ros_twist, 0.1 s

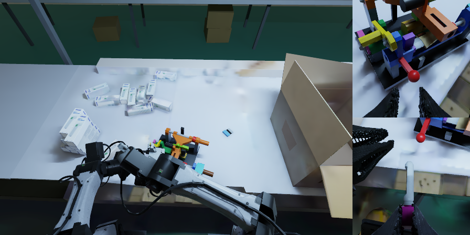R 187 105 230, 35 26 -90, 3 -96 -27, 9. L 270 172 155, 47 -68 -56, -79 -61 8, 22. Camera -53 -8 872, 62 3 -78, 4 -100 -1

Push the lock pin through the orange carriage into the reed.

right_twist: {linear: {x: 0.007, y: -0.036, z: -0.089}, angular: {x: -0.36, y: -0.28, z: -0.44}}
right_gripper: {position: 0.000}
left_twist: {linear: {x: 0.000, y: 0.000, z: 0.000}, angular: {x: -0.02, y: 0.01, z: 0.02}}
left_gripper: {position: 0.022}
